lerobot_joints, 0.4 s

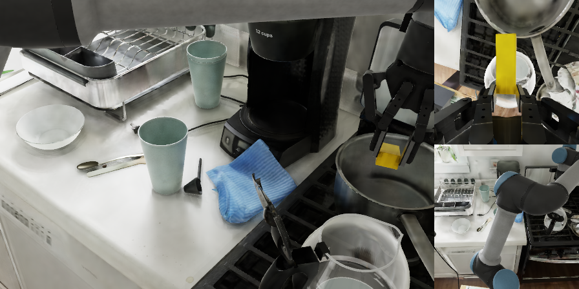R joints -213 -60 60 -75 -100 -58, 586 -266 274, -31 0 -95, 42 -90 -14, 27. Camera 68 -519 684, 52 60 -61, 75 -66 0
{"j1.pos": -212.8, "j2.pos": -59.8, "j3.pos": 60.2, "j4.pos": -74.9, "j5.pos": -99.6, "j6.pos": -58.0, "grip.pos": 31}

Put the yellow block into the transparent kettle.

{"j1.pos": -214.2, "j2.pos": -62.6, "j3.pos": 66.5, "j4.pos": -67.8, "j5.pos": -113.1, "j6.pos": -38.5, "grip.pos": 0}
